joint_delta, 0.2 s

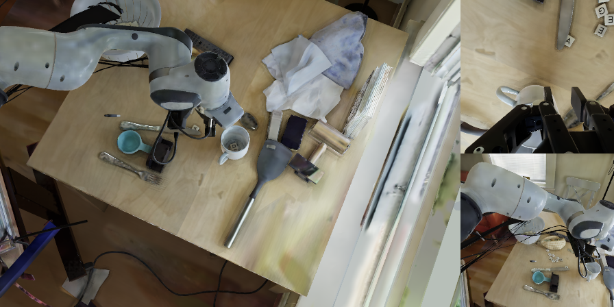R joints -4 45 -14 -77 11 120 6, 712 -167 147, -2 1 -100, 39 92 0, 27. Camera 572 -611 1395, 12 26 -96, 92 -39 1

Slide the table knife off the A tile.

R534420491333498595533513
